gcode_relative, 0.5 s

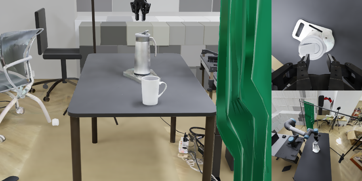R 563 76 347, -1 0 -100, 80 -60 0, 38. Camera 418 2327 614, 7 -95 -30, -100 -8 1

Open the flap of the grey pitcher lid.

G91 G1 X-0.3 Y-0.8 Z-0.6 A0.3 B-0.1 C0.0 S85.0
